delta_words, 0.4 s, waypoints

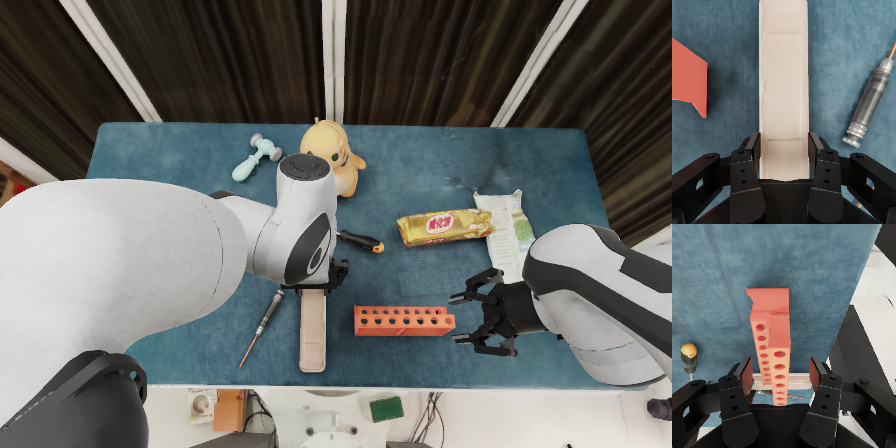R 212 701 123, -58 82 0, 0 0 -100, 52. L -43 796 201, -1 96 -27, -100 -1 0, 41. Camera 831, 0 92 39, 100 0 0

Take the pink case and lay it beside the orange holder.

R right 0 tipaway 0 close 1 L right 1 down 6 away 1 tipaway 0 close 40
